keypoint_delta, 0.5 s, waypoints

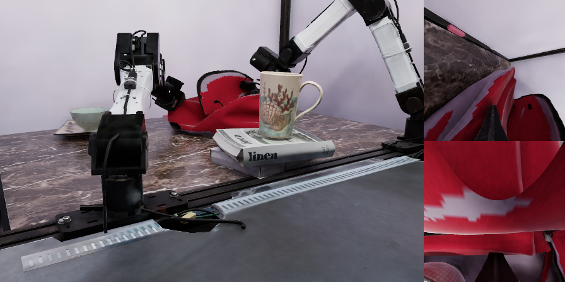R 145 237 1255, -38 84 40, 73 1 68, 0. L -99 186 1273, 47 38 80, 46 -87 15, 0. Camera 269, 0 25 97, 100 1 0

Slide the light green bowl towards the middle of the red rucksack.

R500486500500500501500500501
